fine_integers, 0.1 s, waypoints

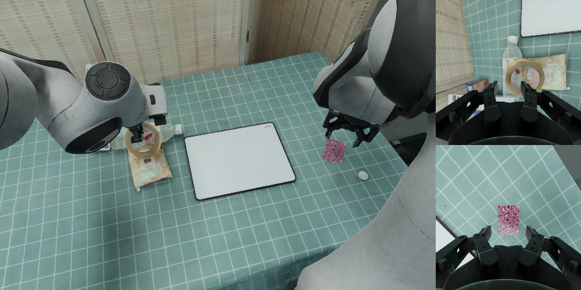R 392 -498 70, 0 1 -100, -64 -77 -1, 68. L 542 62 154, 45 -2 -89, -89 6 -45, 47. Camera -8 4 803, 54 -16 -83, -28 -96 1
39153,-49817,6995,-29472,10655,57,6821,54154,6227,15384,-18978,20267,-4790,4663

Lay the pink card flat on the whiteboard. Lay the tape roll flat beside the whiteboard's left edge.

39286,-49987,6560,-29474,10773,67,6800,54258,6071,15183,-19028,20363,-4732,4700
